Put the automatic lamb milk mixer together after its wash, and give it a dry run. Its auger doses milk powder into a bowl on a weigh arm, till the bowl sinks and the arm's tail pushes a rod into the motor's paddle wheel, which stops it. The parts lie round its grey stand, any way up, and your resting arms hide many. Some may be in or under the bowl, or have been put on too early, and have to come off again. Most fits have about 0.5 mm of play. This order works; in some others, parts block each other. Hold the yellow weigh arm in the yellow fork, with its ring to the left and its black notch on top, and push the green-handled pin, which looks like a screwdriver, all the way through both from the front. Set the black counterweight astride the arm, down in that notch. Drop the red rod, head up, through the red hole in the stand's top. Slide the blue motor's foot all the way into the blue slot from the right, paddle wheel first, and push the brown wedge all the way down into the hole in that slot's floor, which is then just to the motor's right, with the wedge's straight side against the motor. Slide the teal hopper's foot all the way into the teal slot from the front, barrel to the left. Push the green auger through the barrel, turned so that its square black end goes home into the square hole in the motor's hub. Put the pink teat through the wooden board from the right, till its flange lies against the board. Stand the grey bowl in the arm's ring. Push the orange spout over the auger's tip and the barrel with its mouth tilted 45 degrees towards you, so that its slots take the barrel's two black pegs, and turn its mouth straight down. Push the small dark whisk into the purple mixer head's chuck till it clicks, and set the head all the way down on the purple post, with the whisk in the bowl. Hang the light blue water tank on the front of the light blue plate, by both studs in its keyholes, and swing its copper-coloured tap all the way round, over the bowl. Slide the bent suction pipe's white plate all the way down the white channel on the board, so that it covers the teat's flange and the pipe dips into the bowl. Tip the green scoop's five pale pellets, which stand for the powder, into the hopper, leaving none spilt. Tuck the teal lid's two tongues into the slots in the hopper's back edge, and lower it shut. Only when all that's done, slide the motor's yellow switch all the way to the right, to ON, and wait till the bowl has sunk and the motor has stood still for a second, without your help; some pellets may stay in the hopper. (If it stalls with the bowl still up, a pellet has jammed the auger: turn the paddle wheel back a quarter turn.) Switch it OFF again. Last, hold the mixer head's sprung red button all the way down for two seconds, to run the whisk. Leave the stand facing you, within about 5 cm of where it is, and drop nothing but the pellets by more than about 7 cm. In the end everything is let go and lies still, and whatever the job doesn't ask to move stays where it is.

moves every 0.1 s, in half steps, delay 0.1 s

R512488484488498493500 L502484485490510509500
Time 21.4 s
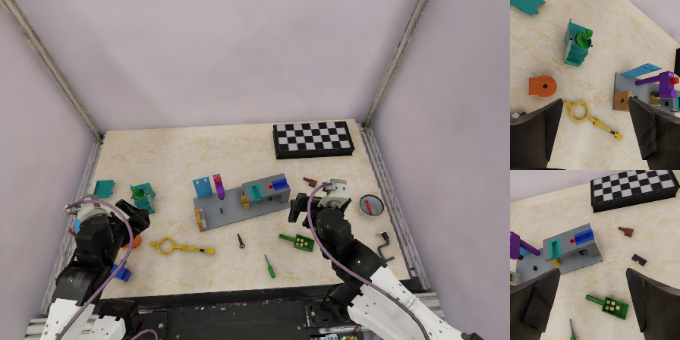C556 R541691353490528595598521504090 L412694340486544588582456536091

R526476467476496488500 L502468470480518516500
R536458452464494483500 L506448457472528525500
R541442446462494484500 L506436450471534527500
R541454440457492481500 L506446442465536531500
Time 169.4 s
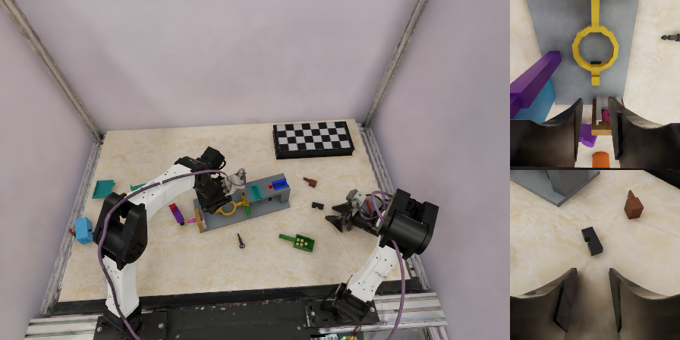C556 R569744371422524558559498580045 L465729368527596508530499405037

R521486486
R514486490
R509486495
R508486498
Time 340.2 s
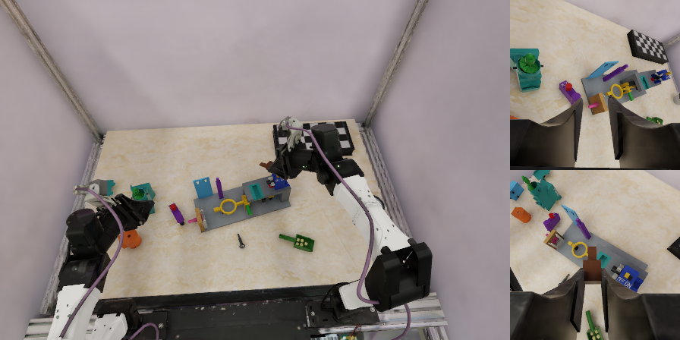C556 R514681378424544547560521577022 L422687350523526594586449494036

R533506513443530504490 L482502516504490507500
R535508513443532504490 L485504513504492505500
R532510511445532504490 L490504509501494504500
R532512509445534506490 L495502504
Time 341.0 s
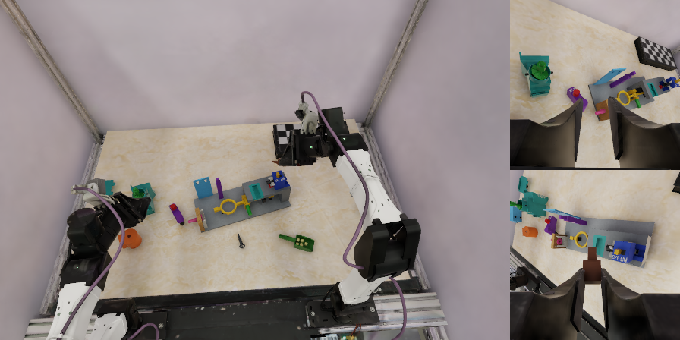C556 R523685383436563544577551539022 L419687353517525595588452497036

R527514507447538503490
R527516507449540503490
R527516507449540503490
R526518503449542503490
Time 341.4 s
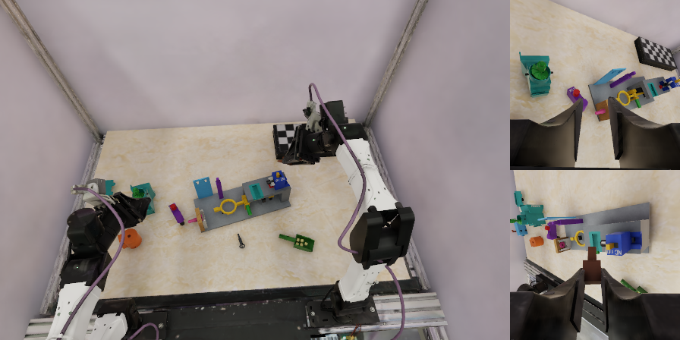C556 R527687385443572540581557513022 L419687353517525595588452497036

R526518503451542502490
R523520501451542502490
R521520502451542502490
R521520502452544501490
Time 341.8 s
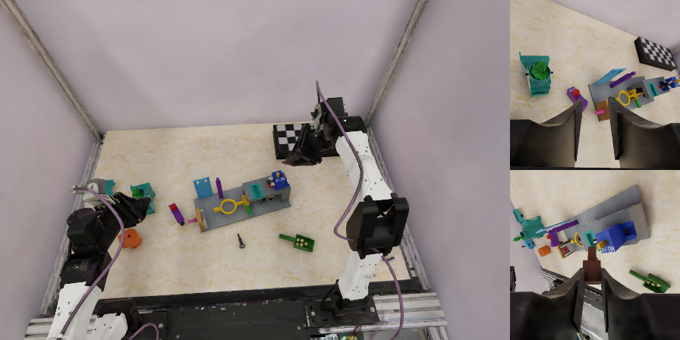C556 R530690387450580534581557486022 L419687353517525595588452497036

R519522501452544500490
R518524497452544500490
R516524497454544499490
R515524495456544498490
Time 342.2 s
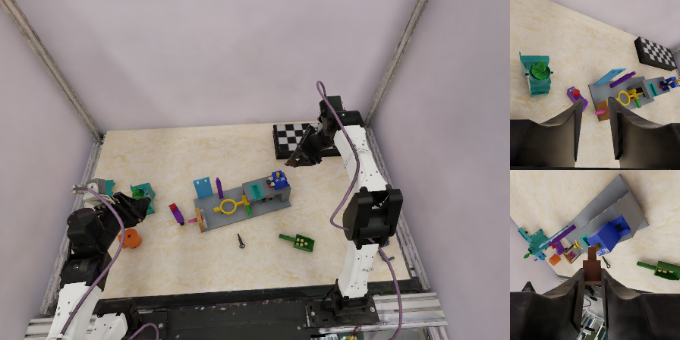C556 R531694388456586527576551461022 L419687353517525595588452497036

R513524494456544498490
R510522493460542497490
R506524492460540497490
R505524490461538495490
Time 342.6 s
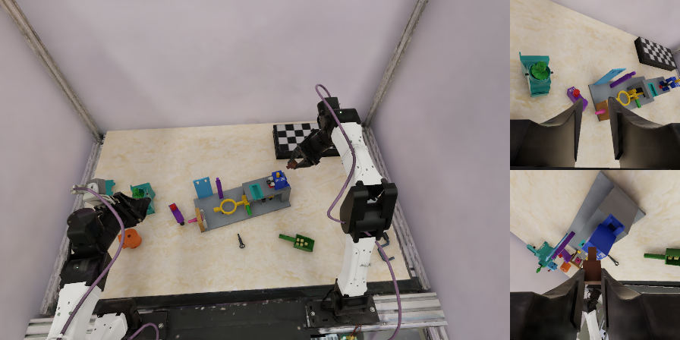C556 R532698389462590520568542439022 L419687353517525595588452497036

R504524491463538494490
R501524489463536494490
R502524487463536496490
R499524488465534496490
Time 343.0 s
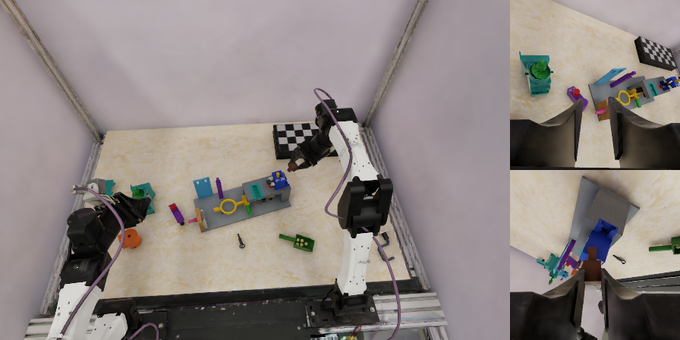C556 R533702389467594513557531424022 L419687352517525595588452497036

R496526487465534496490
R494524485467532493490
R491522484467530493490
R491520482469528494490
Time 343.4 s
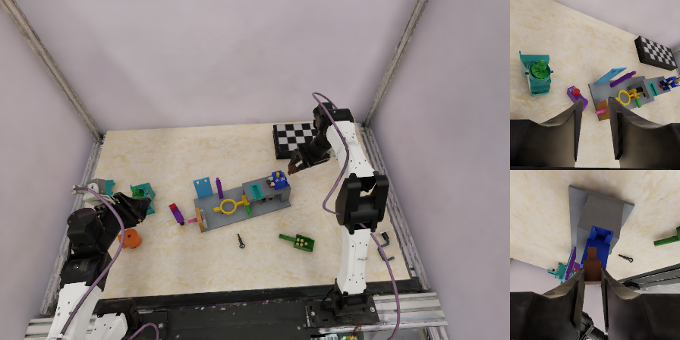C556 R533706389471595506545520413022 L419688352517525595588452497036

R490520480471526494490
R489518478474520495490
R487518477478514496490
R485518477480510495490
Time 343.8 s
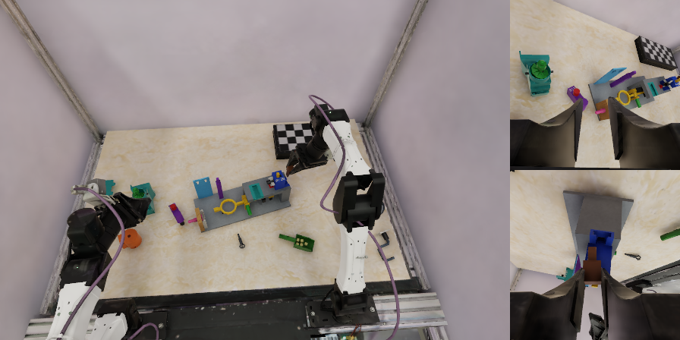C556 R531709390472596503536513408022 L419688352517525595588452497036

R487516477482506497490
R488518474482504497490
R488522474480504497490
R490524472480504497490
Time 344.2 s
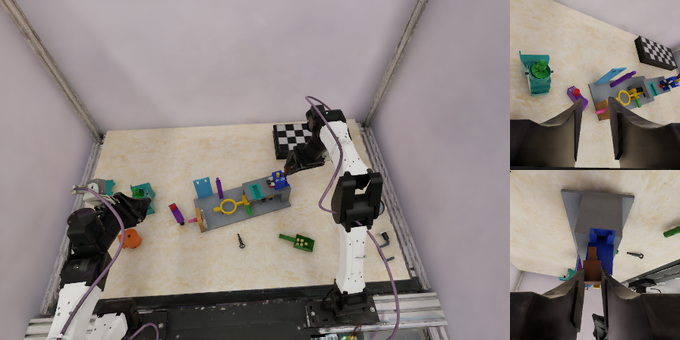C556 R529709389473596502534511407022 L419688352517525595588452497036

R490524474482502497490
R495520474482502497490
R496516478485502498490
R498514480487502498490
